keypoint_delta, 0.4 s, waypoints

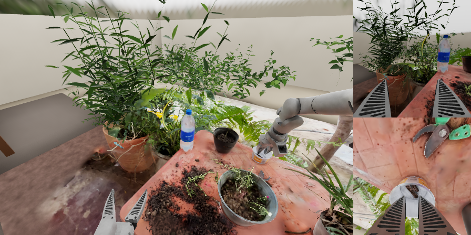R 504 629 598, 13 94 32, -99 11 7, 31. L -184 549 308, 0 14 99, 100 0 0, 119. Base. Camera 685, 0 54 84, 100 0 0

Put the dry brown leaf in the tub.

R500467501502500501493500501 L500500500500500500500501500 B500500500
